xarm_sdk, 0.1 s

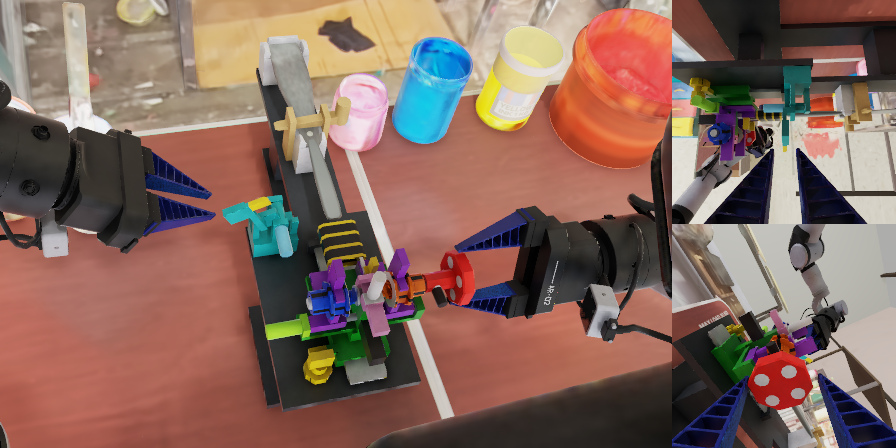R 306 -110 240, -1 100 2, 40 -2 91, 70. L 429 146 269, -2 -80 -60, 100 -4 1, 24. Camera 38 198 856, 49 -26 -83, -28 -95 14
right.set_servo_cartesian([306.3, -109.6, 240.3, 88.5, -23.9, -178.8])
right.set_gripper_position(574)
left.set_servo_cartesian([429.2, 146.4, 269.1, 179.1, 53.4, 87.2])
left.set_gripper_position(198)

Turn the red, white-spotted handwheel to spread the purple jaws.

right.set_servo_cartesian([306.5, -110.7, 239.0, 88.7, -14.1, -179.4])
right.set_gripper_position(586)
left.set_servo_cartesian([429.1, 146.4, 269.0, 179.3, 53.4, 87.3])
left.set_gripper_position(194)
